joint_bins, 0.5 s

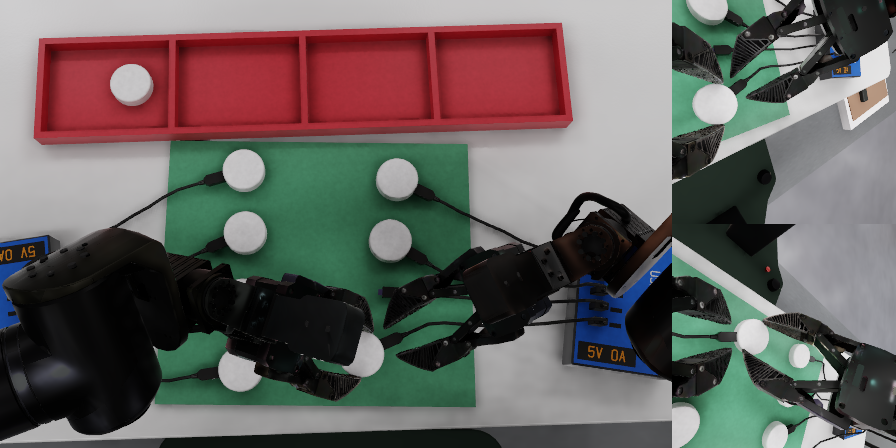R joints -43 -46 65 -88 -16 -3 68, 347 -71 52, -31 67 -67, 91 41 0, 29. L joints -57 42 -83 -110 22 33 -45, 330 -28 53, -16 -60 -79, -96 26 0, 48. Camera 298 4 842, 21 -1 -98, 1 -100 1

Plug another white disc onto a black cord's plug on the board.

132 108 119 108 113 148 114 83 147 122 140 104 148 174 177 91
